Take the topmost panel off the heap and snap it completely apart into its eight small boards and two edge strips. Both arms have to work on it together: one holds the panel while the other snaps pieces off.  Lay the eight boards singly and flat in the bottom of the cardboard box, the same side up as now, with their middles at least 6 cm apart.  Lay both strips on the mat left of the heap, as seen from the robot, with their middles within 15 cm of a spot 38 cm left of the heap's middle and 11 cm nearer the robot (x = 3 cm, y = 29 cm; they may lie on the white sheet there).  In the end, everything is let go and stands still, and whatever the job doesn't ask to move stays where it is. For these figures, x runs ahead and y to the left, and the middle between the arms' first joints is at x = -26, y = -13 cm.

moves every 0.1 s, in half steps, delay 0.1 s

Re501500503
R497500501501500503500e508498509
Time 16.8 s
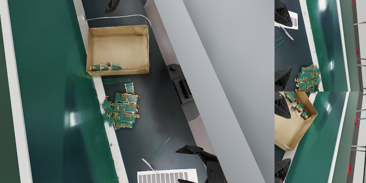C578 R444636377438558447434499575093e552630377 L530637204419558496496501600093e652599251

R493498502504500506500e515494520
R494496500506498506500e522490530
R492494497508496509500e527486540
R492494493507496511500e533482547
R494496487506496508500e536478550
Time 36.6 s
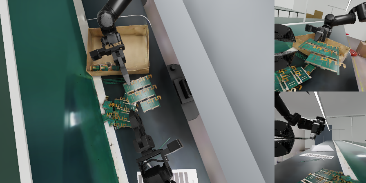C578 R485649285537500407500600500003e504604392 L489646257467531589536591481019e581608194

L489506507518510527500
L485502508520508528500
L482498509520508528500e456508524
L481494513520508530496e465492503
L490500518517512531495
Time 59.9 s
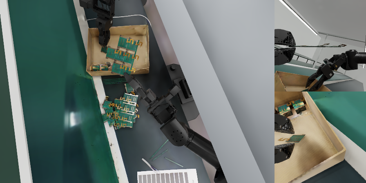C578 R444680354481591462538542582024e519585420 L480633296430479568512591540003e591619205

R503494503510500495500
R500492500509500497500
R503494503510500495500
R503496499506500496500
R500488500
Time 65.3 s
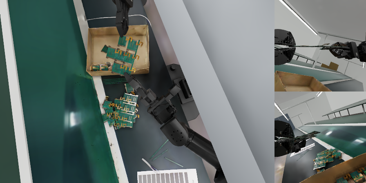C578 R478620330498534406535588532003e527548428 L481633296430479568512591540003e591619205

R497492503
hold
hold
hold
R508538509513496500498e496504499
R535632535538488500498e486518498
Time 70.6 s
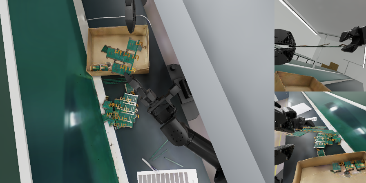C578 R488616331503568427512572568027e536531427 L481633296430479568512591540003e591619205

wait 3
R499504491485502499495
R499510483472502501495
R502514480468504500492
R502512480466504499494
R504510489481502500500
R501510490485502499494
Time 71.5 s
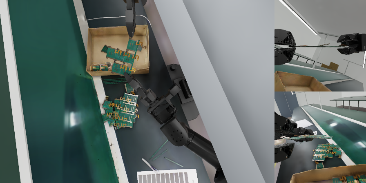C578 R488618327501549413513587548019e534537428 L481633296430479568512591540003e591619205

R499506483479502501495
R502510488485502499500
R503508491
R502508488
R506506489498500499485
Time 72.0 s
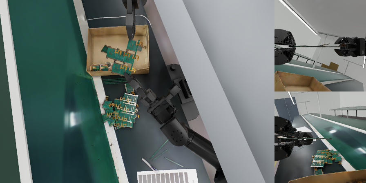C578 R487619324499540408512591539015e533541429 L481633296430479568512591540003e591619205

R506502496498500499485
R503500499501500498492
hold
hold
hold
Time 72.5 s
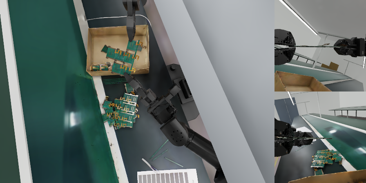C578 R488620324499540408513591539003e532542429 L480633296430479568512591540003e591619205

R503502499494506485499
R504506501490512472499
R504508501490514467499
R504508501490514467499
R499508502490516465499
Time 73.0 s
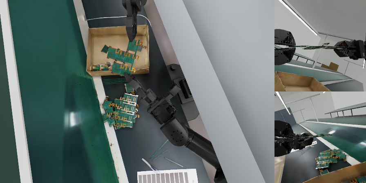C578 R488621324498534406535588531003e531544429 L480633296430479568512591541003e591619205

R497508503490516467499
R497504503494510481499
R498496506501498504499
R499492508504490518499
R496482511507488523499
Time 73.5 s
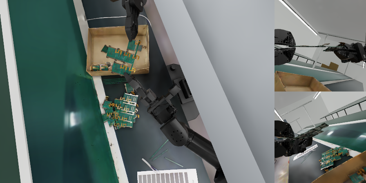C578 R487622326496532405544586527003e530545429 L481633296430479568512591540003e591619205

R498478514506488525498
R497484508503492516498
R498494499
hold
hold
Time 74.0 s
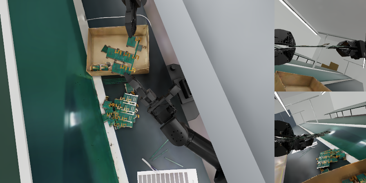C578 R487619328498535406532589532003e531542429 L481633296430479568512591540003e591619205

hold
R496502501502500501498e498504499
R485516501506498502498e492514499
R470534503511494506498e479532499
R454550504516492508498e471548499
R439562507520494509498e466562495
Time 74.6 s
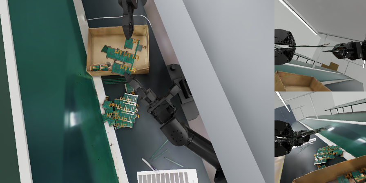C578 R482626329501542409528587541003e528549428 L481633296430479568512591540003e591619205

R424570507522494509498e459572489
R411574507524496510498e456582481
R401574507524500510498e456584475
R401574507525502508498e456588467
R405574509524506504498e461592460
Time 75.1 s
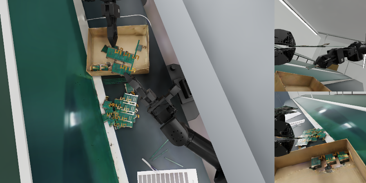C578 R460647331499563422520576561003e517568423 L481633296430479568512591540003e591619205

R415574510521508499498e464588455
R427574510520508496498e466582449
R441568506519510494499e471574446
R457562503516510490498e477566448
R474558502513508487498e481556449
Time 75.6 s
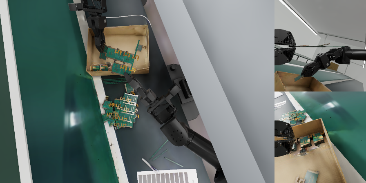C578 R444666334498577436528561574003e510588411 L481633296430479568512591540003e591619205

R485550501510506489498e485544457
R490534499507504492498e492530468
R496520499504504495498e496518482
R498506499e500506494
hold
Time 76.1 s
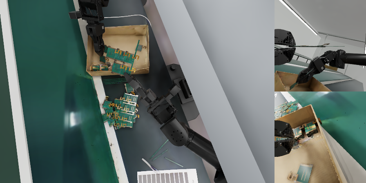C578 R442674334501581441535555576003e507596404 L481633296430479568512591540003e591619205

hold
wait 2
R500510500
R500516500
R500520500
R500520500
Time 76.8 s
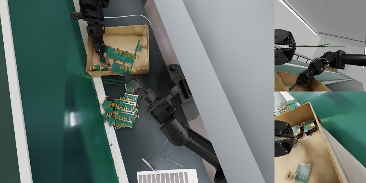C578 R442676334501581441535555576003e507597403 L480633296430479568512591540003e591619205

R500512500
R502510501500498500514
R502510501500498500507
R504508506510500495519
R505504510520500492515
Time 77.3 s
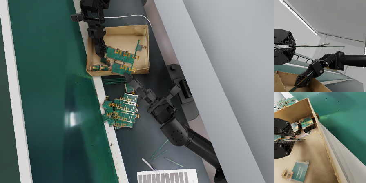C578 R442680335503583444536551578012e506598401 L480633296430479568512591540003e591619205

R504496506518498491511
R505496504513500494509
R503496503512500496506
R506496506513498494500
R504494508513500494500
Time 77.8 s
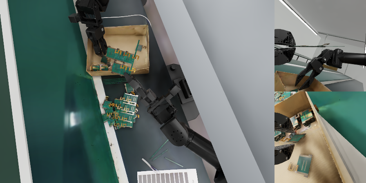C578 R444679338509590457539537584027e505597401 L480633296430479568512591540003e591619205

R503494503510500495500
R506486502
R503478505
R502486507
R501496504
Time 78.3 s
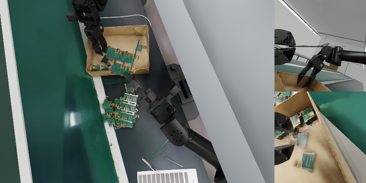C578 R444676339511591461539533586027e504596401 L480633296430479568512591540003e591619205

hold
hold
hold
R497490503497500503500e505494510
R493458502488500511500e517480533
R495414503477500518500e529456560
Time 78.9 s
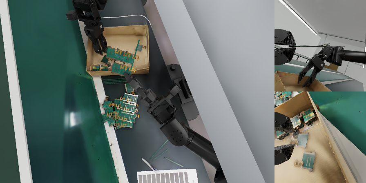C578 R444672339508590457538537584027e507591406 L480633296430479568512591540003e591619205

R505376497472496522500e540432576
R527354488469490523500e545412580
R555344468470484522500e546398572
R582352455473478517500e542392558
R597374448478476510500e532398538
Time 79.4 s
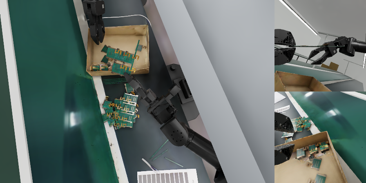C578 R453634332497574433521566572027e516573421 L480633296430479568512591540003e591619205

R593410455484478505500e522416522
R564450471491484501500e513448511
R528484490498494499500e505484504
R507498498
hold
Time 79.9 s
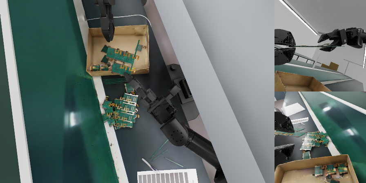C578 R466621325503568427512572568027e520559426 L480633296430479568512591540003e591619205

hold
hold
R501506492487500500495
R499510483472502501495
R501518485468504500492
R505518485468504500494
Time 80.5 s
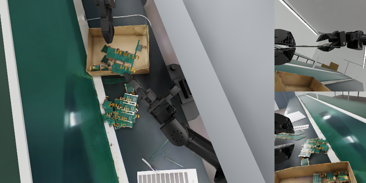C578 R465622322501554416512583554022e520560426 L480633296430479568512591540003e591619205

R505518485473502499492
R502518486477502499494
R501510490485502499500
R503510492
R501508490
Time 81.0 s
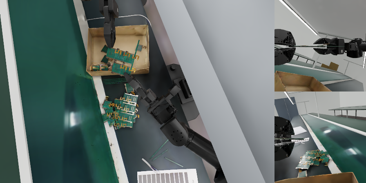C578 R465625319499540408512591539015e520564426 L480633296430479568512591540003e591619205

R503506492500498500486
R501504496500498500486
R498502499500500500492
R500500500
hold
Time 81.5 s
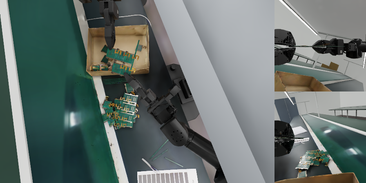C578 R466626318500540408512591539002e520566425 L480633296430479568512591540003e591619205

hold
R500502500496508486499
R501506503490514472499
R503510505490516467499
R501508503490516465499
R497506501490516465499
R497504503487514468499
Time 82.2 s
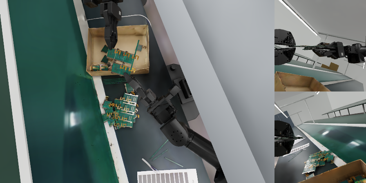C578 R465627319496533406542586528002e520567425 L480633296430479568512591541003e591619205

R504506501494508481499
R502504507503498503499
R499492510506490519499
R496482513506488525499
R496478513506488525499
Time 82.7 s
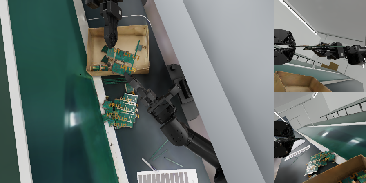C578 R465627321498533406539587530003e520567425 L481633296430479568512591540003e591619205

R497484509503492516498
R497492501
hold
hold
hold
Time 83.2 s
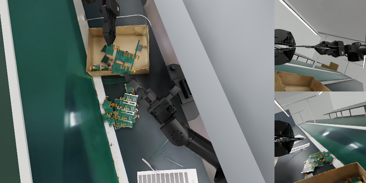C578 R465625322499534406532589532003e520566426 L481633296430479568512591540003e591619205

hold
R506526502509500499498e502500501
R520592511528500497498e502506501
R538662525550498495498e504516499
R558694542561498493498e506526500
R564680555559500492498e509526499
R560640554551500494498e508522501
